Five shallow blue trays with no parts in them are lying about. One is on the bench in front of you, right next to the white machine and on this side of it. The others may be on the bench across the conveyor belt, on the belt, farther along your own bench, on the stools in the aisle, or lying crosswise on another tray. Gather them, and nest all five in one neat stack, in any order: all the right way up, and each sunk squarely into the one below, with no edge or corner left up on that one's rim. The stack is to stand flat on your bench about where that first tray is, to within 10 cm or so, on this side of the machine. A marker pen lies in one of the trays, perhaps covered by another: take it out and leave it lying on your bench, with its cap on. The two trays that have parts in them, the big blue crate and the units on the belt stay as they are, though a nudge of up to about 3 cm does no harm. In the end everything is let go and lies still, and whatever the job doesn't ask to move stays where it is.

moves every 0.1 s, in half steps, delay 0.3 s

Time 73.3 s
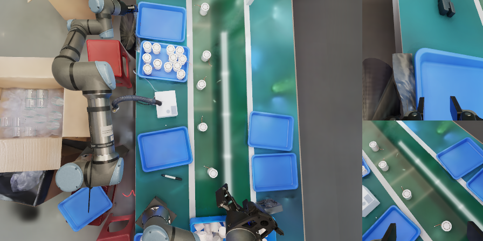C583 R563657200529587540578503437088 L460788446551574544585448488035

R604570569508560511500
R625586574511570512500
R640606575512578514500
R654624570515586514500
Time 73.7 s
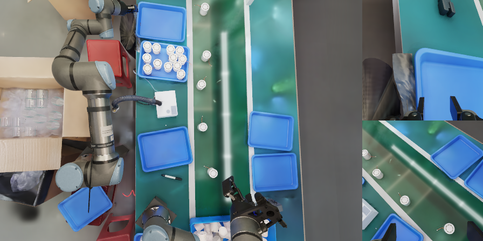C583 R570660206532587537568506427088 L460788446551574544585448488035

R668644563516592513500
R679664550519598513500
R685684534521602512500
R643648519517580507500
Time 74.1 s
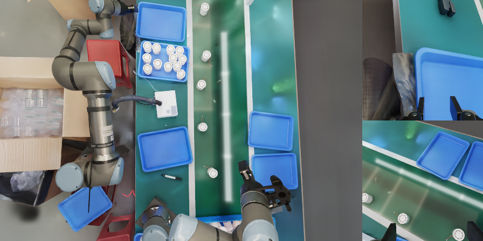C583 R586672215537588531542514410088 L460788446551574544585449488035

R643660505519582506500
R646676488521586505500
R656702471522594504500
R624664472517576503500
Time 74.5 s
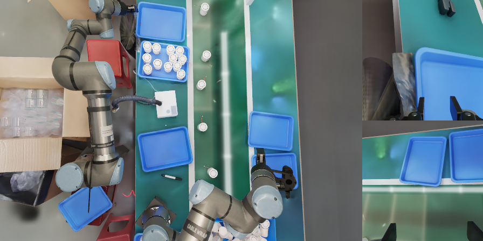C583 R606691220543588521503522403088 L460788446551574544585449488035

R623680455518580502500
R621692439522584499500
R622714419523592498500
R595672431520574498500
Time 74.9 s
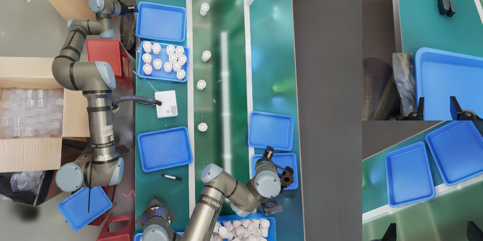C583 R623712218548587512469530410088 L460788446551574544585449488035

R590682415520576498500
R580686402521578495500
R576700386523582494500
R569706371523584491500
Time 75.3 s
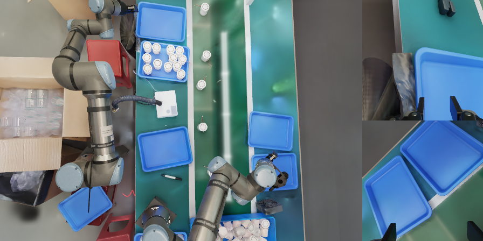C583 R637735211551586503441537428088 L460788446551574544585449488035

R557702365523582491500
R542690365522578489500
R529672370520572491500
R519650381518562490500
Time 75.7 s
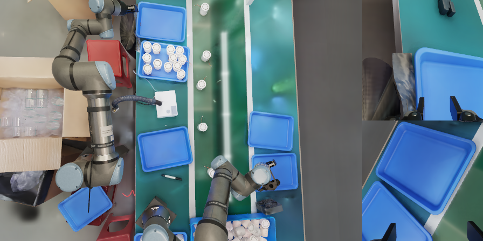C583 R647757199552585494423544455088 L460788446551574544585449488035

R510626395516552491500
R504600414511542492500
R501572438508530494500
R500546458505520497500
